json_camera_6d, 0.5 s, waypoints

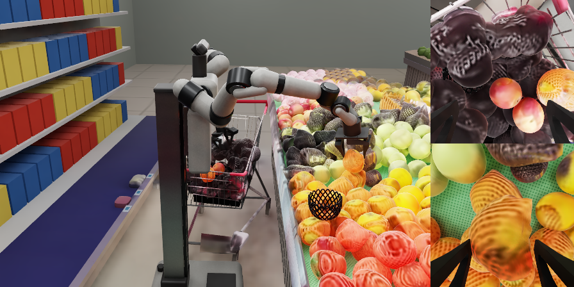R 477 39 1390, 23 84 48, 89 1 -45, 64. L 55 16 2296, 22 95 24, -65 32 -69, 88. Base. Camera 628, 0 -94 -34
{"right": {"position": [0.477, 0.039, 1.390], "rotation": [0.386, -0.537, 0.750, 0.893, 0.012, -0.450], "gripper": 0.064}, "left": {"position": [0.055, 0.016, 2.296], "rotation": [0.725, 0.006, -0.688, -0.653, 0.320, -0.686], "gripper": 0.088}, "base": [0.000, 0.000, 0.000]}

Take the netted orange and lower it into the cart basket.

{"right": {"position": [0.451, -0.014, 1.428], "rotation": [0.134, -0.681, 0.720, 0.939, -0.145, -0.312], "gripper": 0.053}, "left": {"position": [0.079, -0.015, 2.251], "rotation": [0.711, -0.156, -0.685, -0.637, 0.271, -0.722], "gripper": 0.090}, "base": [0.000, 0.000, 0.000]}
